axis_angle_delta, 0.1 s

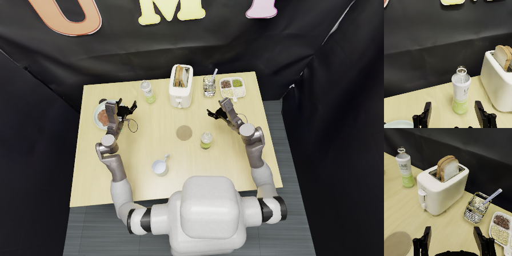R 506 -108 251, 77 46 -44, 54 -84 8, 70. L 571 341 256, 94 -25 -24, -26 -97 -2, 70. Camera 29 38 1234, 35 -2 -94, -8 -100 -1

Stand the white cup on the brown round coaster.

right position: -4.0 5.2 -0.5; rotation: -0.39 0.21 0.90 13.0
